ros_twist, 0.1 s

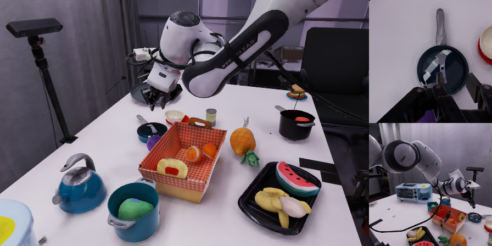R 827 -192 139, 40 -31 -87, -69 -72 -6, 36. Camera 503 503 511, 27 -82 -50, -95 -31 0

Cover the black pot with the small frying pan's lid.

twist: {linear: {x: -0.014, y: -0.001, z: -0.030}, angular: {x: -0.02, y: 0.01, z: 0.03}}
gripper: {position: 0.036}
